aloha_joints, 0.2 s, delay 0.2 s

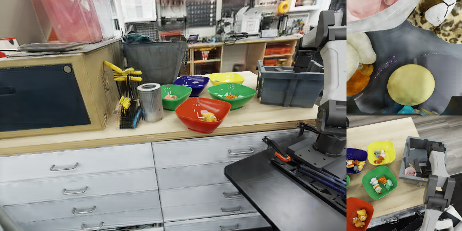R joints -45 134 110 -65 -3 -108, 311 -357 28, 5 2 -100, 89 -46 4, 49. Camera -182 564 386, 82 -33 -48, -41 -91 -6
[-0.784, 2.345, 1.925, -1.126, -0.050, -1.879, 0.66]

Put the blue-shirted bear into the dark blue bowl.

[-0.784, 2.359, 1.945, -1.124, -0.048, -1.879, 0.49]
